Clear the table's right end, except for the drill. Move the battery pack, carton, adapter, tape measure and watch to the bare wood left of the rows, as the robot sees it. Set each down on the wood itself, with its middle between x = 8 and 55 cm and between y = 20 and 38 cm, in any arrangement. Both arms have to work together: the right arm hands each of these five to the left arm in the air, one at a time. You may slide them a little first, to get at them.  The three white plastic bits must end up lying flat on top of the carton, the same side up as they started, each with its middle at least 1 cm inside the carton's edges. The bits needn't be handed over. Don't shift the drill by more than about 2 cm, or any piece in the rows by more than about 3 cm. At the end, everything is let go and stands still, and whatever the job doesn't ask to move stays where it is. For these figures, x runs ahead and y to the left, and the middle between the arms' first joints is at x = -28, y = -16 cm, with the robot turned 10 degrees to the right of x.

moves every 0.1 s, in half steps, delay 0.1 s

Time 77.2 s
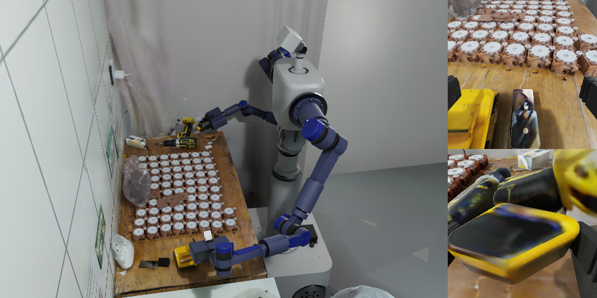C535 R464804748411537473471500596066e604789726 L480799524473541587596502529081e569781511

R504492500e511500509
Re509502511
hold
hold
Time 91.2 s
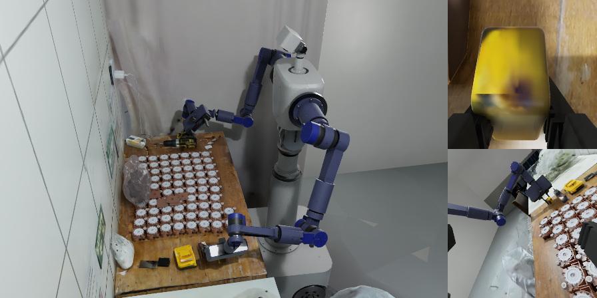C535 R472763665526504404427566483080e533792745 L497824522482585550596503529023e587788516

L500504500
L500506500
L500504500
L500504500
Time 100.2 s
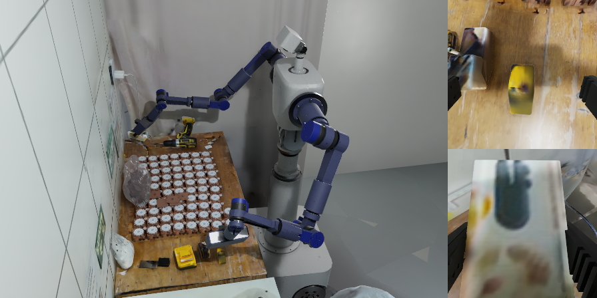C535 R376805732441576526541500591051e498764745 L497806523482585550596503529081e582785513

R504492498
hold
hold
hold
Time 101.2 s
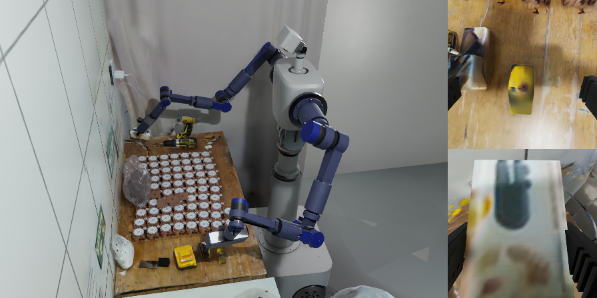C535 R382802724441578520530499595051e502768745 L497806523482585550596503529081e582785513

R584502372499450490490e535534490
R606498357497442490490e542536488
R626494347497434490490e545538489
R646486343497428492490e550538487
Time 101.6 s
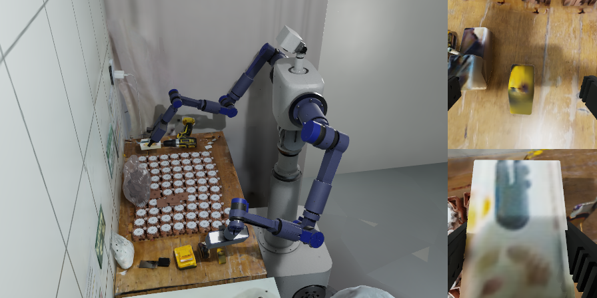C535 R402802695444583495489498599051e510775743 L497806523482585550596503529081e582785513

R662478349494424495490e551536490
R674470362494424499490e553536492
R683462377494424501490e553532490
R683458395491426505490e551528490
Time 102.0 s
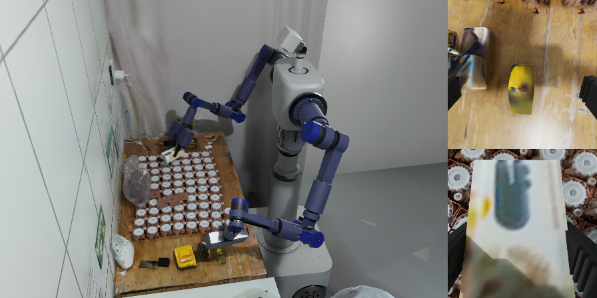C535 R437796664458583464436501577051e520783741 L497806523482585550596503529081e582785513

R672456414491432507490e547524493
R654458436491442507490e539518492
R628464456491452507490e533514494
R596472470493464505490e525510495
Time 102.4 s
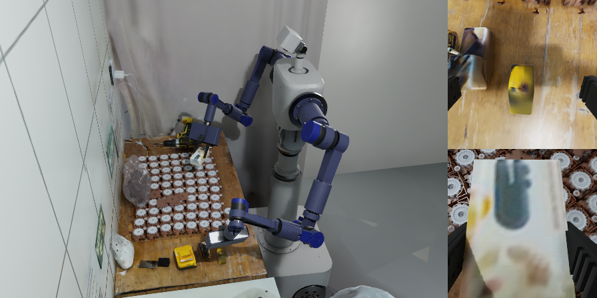C535 R472787647477579443407500538050e529788740 L497806523482585550596503529081e582785513

R554484486496480502490e512504497
R519494496498494500490e504502498
hold
hold
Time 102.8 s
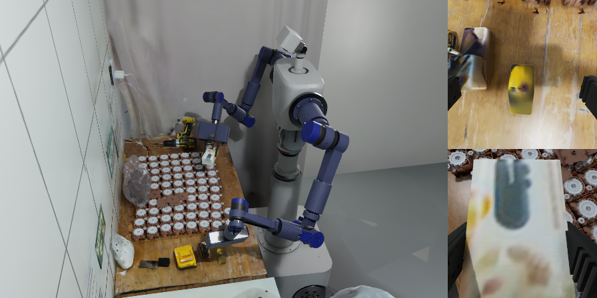C535 R483785644484577438403499525050e532789739 L497806523482585550596503529081e582785513

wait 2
L483488565512508499500e476508517
L460460683534526500500e432520551
L462446703538530500500e423520560
L483470601518516502500e462510532
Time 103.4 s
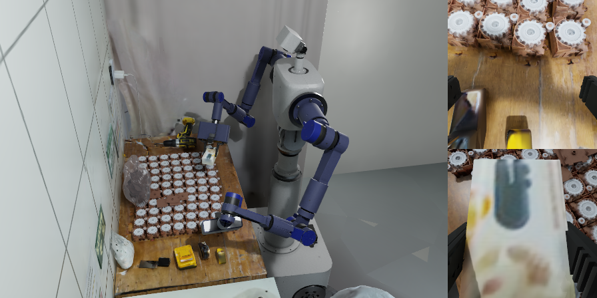C535 R483785644484577438403499525050e532789739 L493802546489576564598499518081e576787518

L496494520
hold
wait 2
L485496545508506501500e481502512
L449480653530524501500e437502545
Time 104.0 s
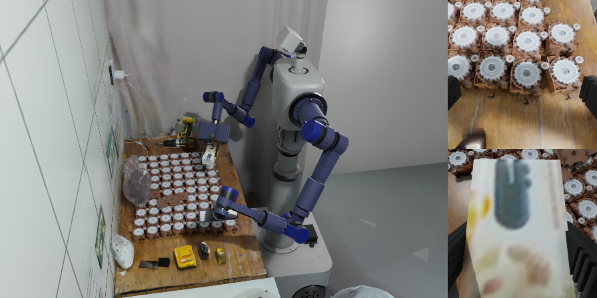C535 R483785644484577438403499525050e532789739 L491799555492572568599499513081e569788524

L425450761552540502500e390496582
L431420812558546500500e372484607
L461412781549540497500e386476602
L484432685530524497500e426478570
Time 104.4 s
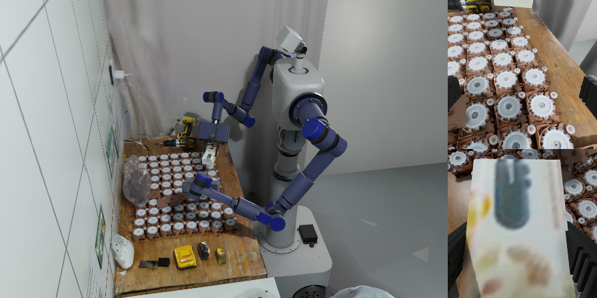C535 R483785644484577438403499525050e532789739 L478788608514544589599499485081e551786538

L496470576512510499500e473490529
L501494512
hold
hold
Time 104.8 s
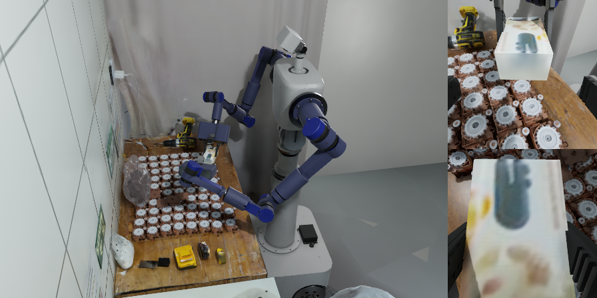C535 R483785644484577438403499525050e532789739 L477782625521535591597500477081e542784546

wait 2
L505502513500502502500
L508504521
L508504521500502502500
L506506519
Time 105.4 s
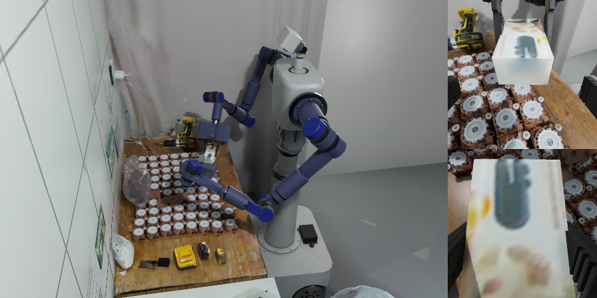C535 R483785644484577438403499525050e533789739 L478782627522536591597501476081e542784547

L504508519
L504508517
L504506515
L504506515
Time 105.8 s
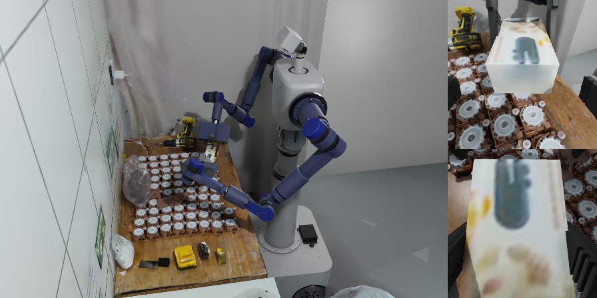C535 R483785644484577438403499525050e533789739 L479783631522536591597501476081e543785548

L505504513
L503504512
L503504510
L503504508
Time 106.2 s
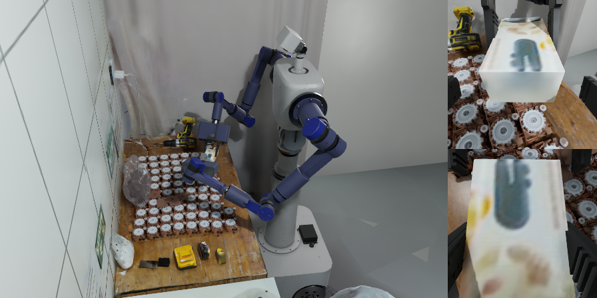C535 R483785644484577438403499525050e533789739 L479784633522536591597501476081e543786550

L501504508
L501502508
L503502508
L501504506
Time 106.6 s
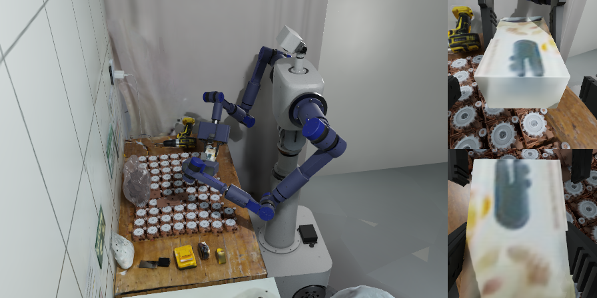C535 R483785644484577438403499525050e533789739 L480785635522536591597501476081e544786551

L502504504
L501502506
L501502506
L501502506
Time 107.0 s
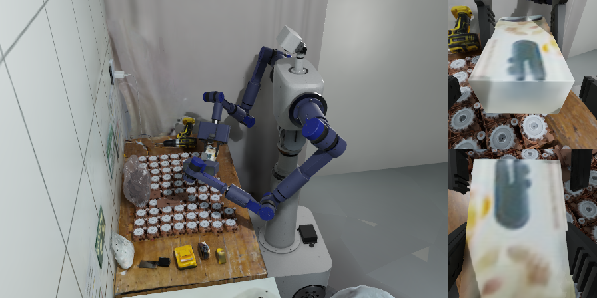C535 R483785644484577438403499525050e533789739 L480785636522536591597501476081e544786551

L501502506
L501502506
L501502506
L501502506
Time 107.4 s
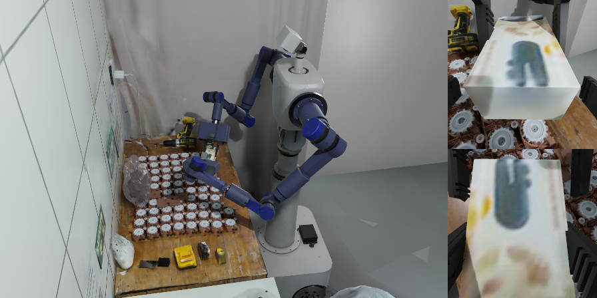C535 R483785644484577438403499525050e533789739 L480786637522536591597501476081e544787552

L502502504
L502502502500500500460
L500502502500500500460
L500500500500500500460
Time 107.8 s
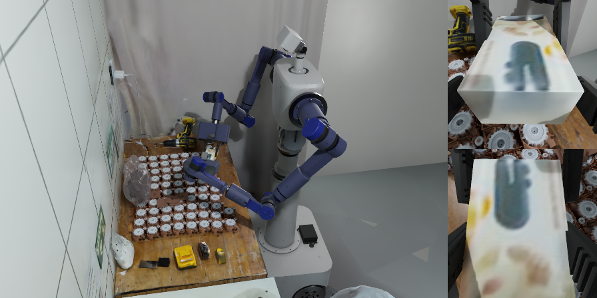C535 R483785644484577438403499525050e533789739 L480786638522536591597501476061e545787552

L500500500500500500460
L500500500500500500460
L500500500500500500460
hold
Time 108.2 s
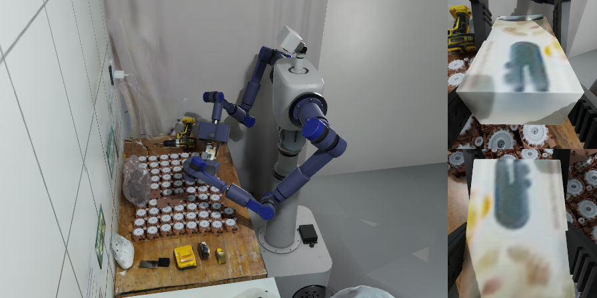C535 R483785644483577438403499525050e533789739 L480786638522536591597501476052e544787552

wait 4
R500500500500500500516
R502500500500500500516
R500500500500500500512
hold
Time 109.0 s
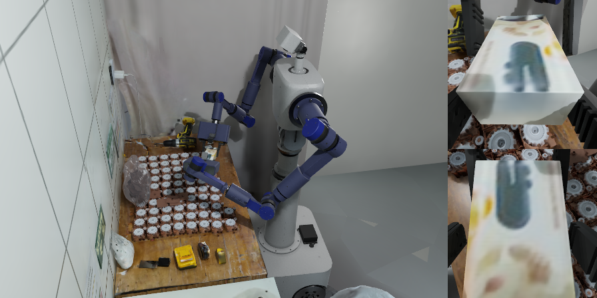C535 R483784644483577438403499525065e532789739 L480787638522536591597501476052e544787552

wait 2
R509464529
R518426558
R513438548500500502517
R505464529500500502517
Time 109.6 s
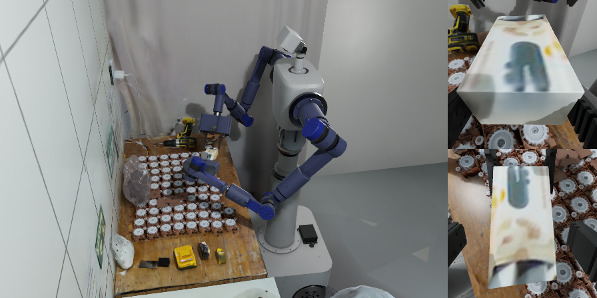C535 R485775651483577438403499525070e530788739 L480787638522536591597501476052e544787552

R502482514500500500506
R500496504
hold
hold
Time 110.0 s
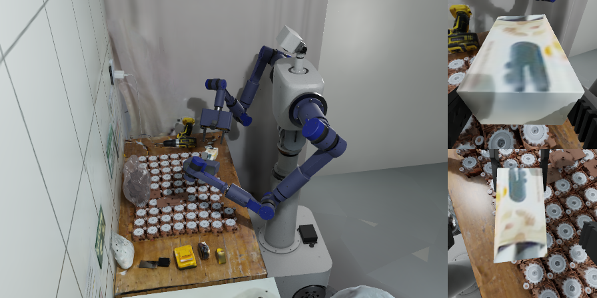C535 R486772654483577438403499525082e528787739 L480787638522536591597501476052e544787552

R494498503e502500496
R474490513498506504500e511502487
R450484531495514508500e525506477
R432488555495520508500e536508466
R419498580497526506500e545508457
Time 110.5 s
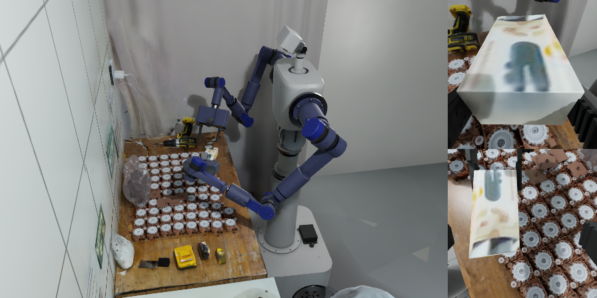C535 R478770659476575438405496531082e532788735 L480787638522536591597501476052e544787552

R416516609502534502500e554506452
R429542637506538499500e558504450
R450570661513538493500e562502450
R483594677518538484500e558496450
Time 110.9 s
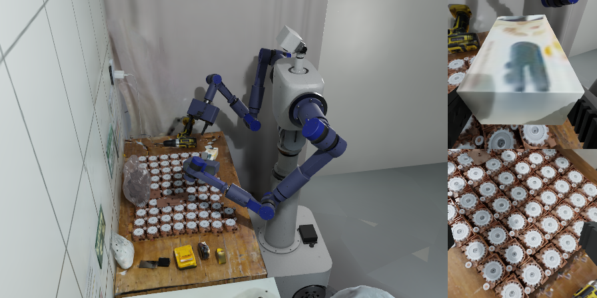C535 R461775685460576449416492553082e543789725 L480787638522536591597501476052e544787552

R518610683521538476500e556492452
R555618679523534470500e553492458
R585614662522530466500e549490461
R605600640520526464500e542490466
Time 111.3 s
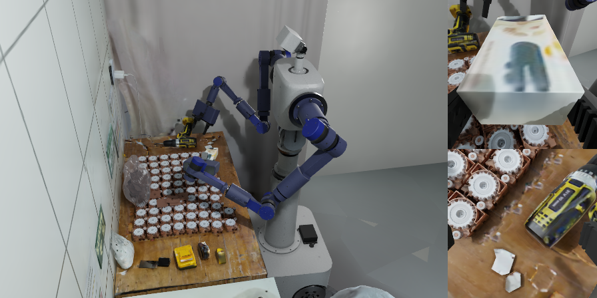C535 R467798723464589473431494572082e554787716 L480787638522536591597501476052e544787552

R605578608518518468500e533490475
R588556576513512475500e526492481
R554532542506508485500e515496490
R521510514503504494500e504498496
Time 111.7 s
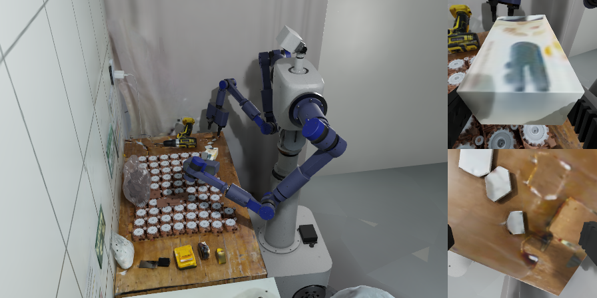C535 R486813745481597487440499580082e561786711 L480787638522536591597501476052e544787552

R504502502
hold
hold
hold
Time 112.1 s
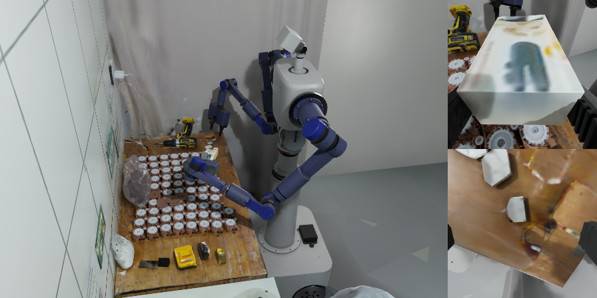C535 R487814746483598488440499580082e561786710 L480787638522536591597501476052e544787553

L504502515500502500490e496498502
L513514550504508500490e489494507
L522528591506514501490e482490516
L535544621506516499490e475486523
L544562632504514496490e473484527
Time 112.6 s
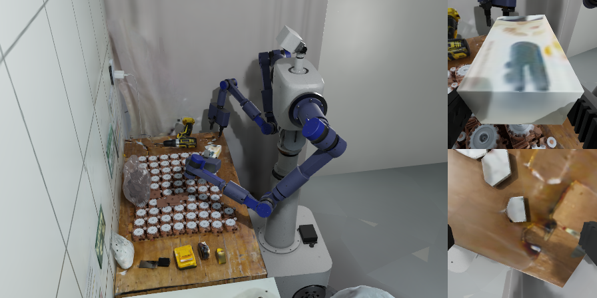C535 R487814745483598488440499580082e561785710 L484791652528533590595502469052e542785555

L548580626500512498490e475482529
L546590610498508500490e474482531
L539588585496504500490e479486528
L529578562494502499490e483488524
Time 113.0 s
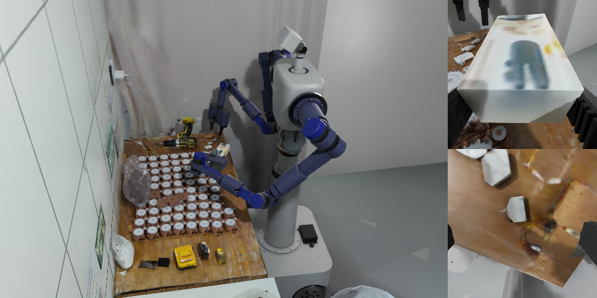C535 R487814746483598488440499580082e561785710 L494809677535533588592502462052e537782561

L517548532e490492515
L507516511e498498504
hold
hold
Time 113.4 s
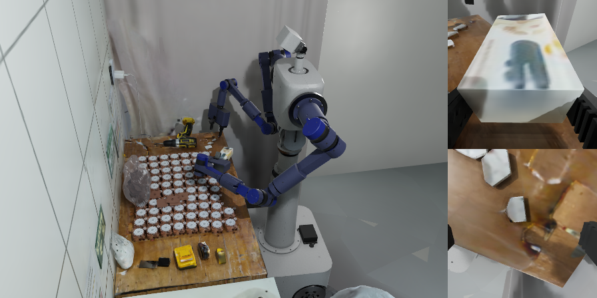C535 R487814746483598488440499580082e561786710 L497818684536535586592501461052e535780564

hold
hold
R498510496500490500460
R497522492500482500460
R497526492500478500474e515530546
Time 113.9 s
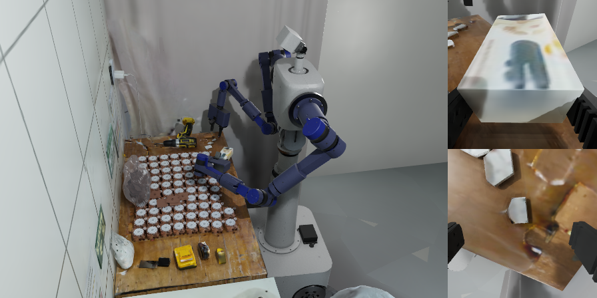C535 R487816745483598487437500578060e562786711 L497818684536535586592501461052e535780564

R498516496500488500490e511530545
R498518500500496500495
R496524498
R496526496
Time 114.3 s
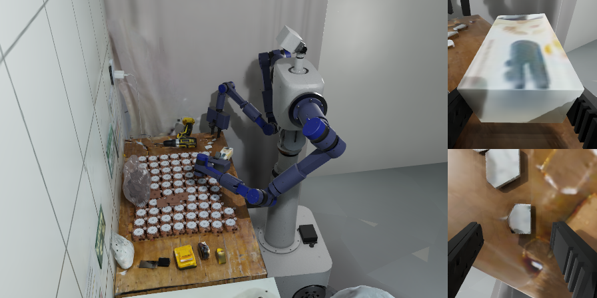C535 R487820744484598486431500572043e565790718 L497818684536535586592501461052e535780564

R496526496e518512520
R498524496e517516528
R498522498
R498510498500500500460
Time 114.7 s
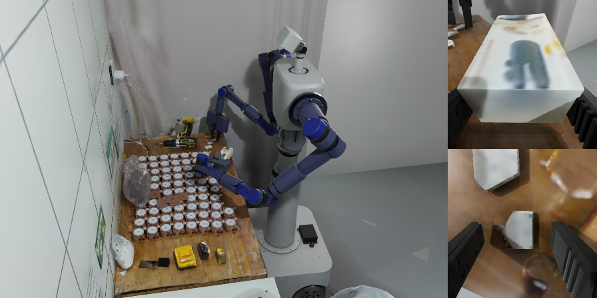C535 R486825743484598486431499572042e568792720 L497818684536535586592501461052e535780564

R500504500500500500460
R500500500500500500471
R500500500500500500480
R500500500500500500480
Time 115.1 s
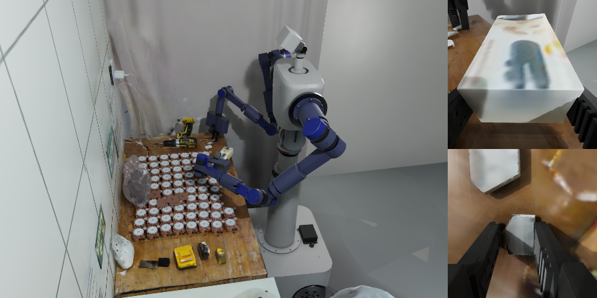C535 R486826743484598486431499572020e568792720 L497818684536535586592501461052e535780564

R500500500500500500480
R500466486
R501434472
R500422468
R499424470e462492494
R500424468e459490491
